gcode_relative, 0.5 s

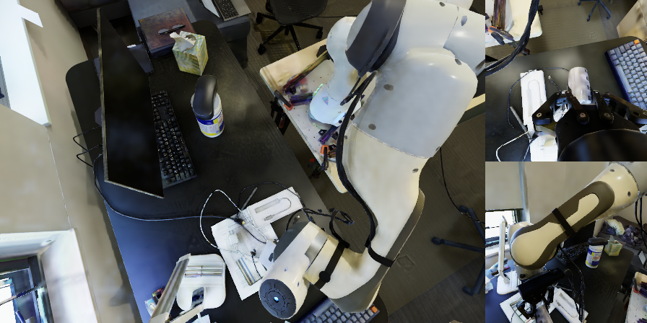R 414 412 139, -44 10 -89, 24 97 -1, 40. Camera 562 235 873, -16 -24 -96, -87 49 2

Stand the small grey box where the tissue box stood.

G91 G1 X30.0 Y-62.9 Z-2.2 A-3.6 B-10.7 C-16.5 S0.1
